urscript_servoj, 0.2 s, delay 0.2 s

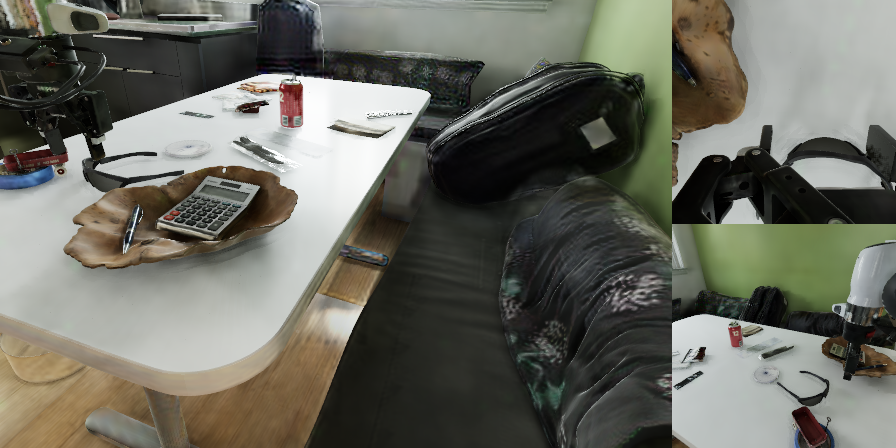R joints 22 12 -2 -145 4 161 -12, 448 160 97, 4 2 -100, -46 89 0, 71. Camera 274 -522 328, 66 56 -51, 66 -75 4
servoj([0.3754, 0.2066, -0.0280, -2.5230, 0.0725, 2.8162, -0.2119])
rq_move(52)

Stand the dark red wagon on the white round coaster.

servoj([0.5756, 0.2421, -0.0856, -2.4432, -0.0232, 2.7794, 0.2978])
